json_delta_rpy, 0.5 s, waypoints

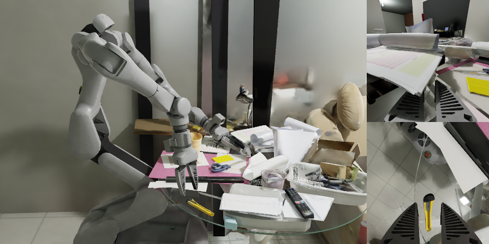R 416 -342 61, 16 -14 -98, 66 75 0, 56. L 632 188 19, 75 -60 -29, -63 -78 0, 27. Camera 541 -1764 865, -10 93 -34, 99 10 0

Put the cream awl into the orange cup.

{"left": {"position": {"x": 11.8, "y": -13.9, "z": -1.7}, "rotation": {"roll": -0.3, "pitch": 0.0, "yaw": -0.4}, "grip": 0.15}}
